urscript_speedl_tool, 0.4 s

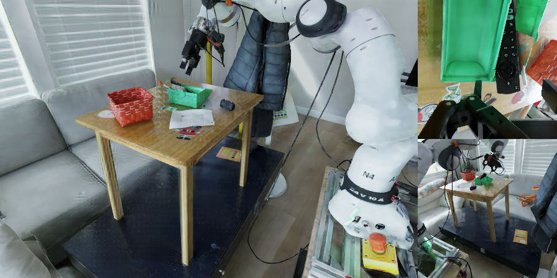R -99 253 979, -40 80 -45, -20 -56 -80, 72. Camera 369, 0 52 86, 100 0 0

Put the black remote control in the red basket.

speedl(in_tool([-0.025, 0.010, 0.012, 0.00, -0.03, -0.07]), a=5)
rq_move(46)
